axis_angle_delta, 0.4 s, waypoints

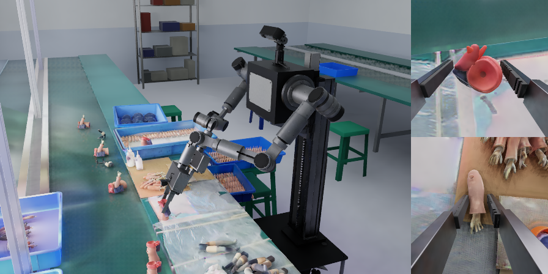R 466 -5 19, 49 8 -87, 16 -99 0, 26. L 620 225 55, 48 7 -87, -9 -99 -13, 64. Camera 943 1614 869, -32 -88 -34, -94 34 0

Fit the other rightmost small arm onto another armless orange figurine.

right position: 0.0 0.0 0.0; rotation: -0.18 -0.48 -0.86 0.1; gripper: 0.0
left position: 0.0 -0.1 0.0; rotation: 0.99 -0.17 -0.02 0.1; gripper: 1.6
